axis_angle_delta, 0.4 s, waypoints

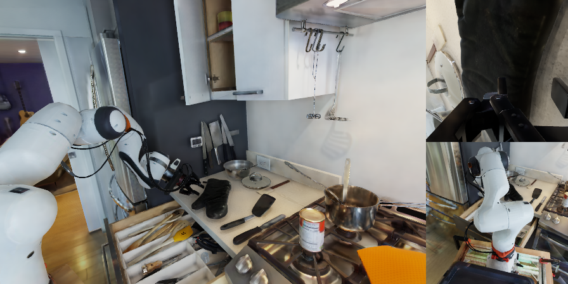R 745 157 44, 54 -59 -60, -30 53 -79, 48. Camera -3 -570 566, 75 61 -24, 61 -79 -9

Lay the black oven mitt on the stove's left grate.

position: 1.9 -2.6 -1.7; rotation: 0.72 -0.69 0.11 0.4; gripper: 4.8
